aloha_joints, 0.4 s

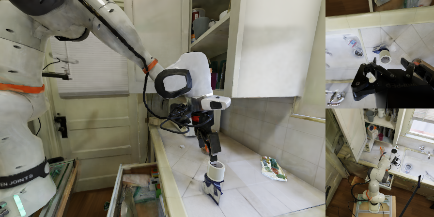R joints -9 14 -15 -120 6 146 -6, 578 -253 146, 18 -9 -98, 36 93 -2, 88. Camera 260 -535 384, 44 88 -18, 90 -44 -1
[-0.158, 0.248, -0.258, -2.088, 0.097, 2.547, -0.110, 1.00]

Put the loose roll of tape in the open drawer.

[-0.169, 0.318, -0.255, -2.028, 0.134, 2.567, -0.092, 1.00]
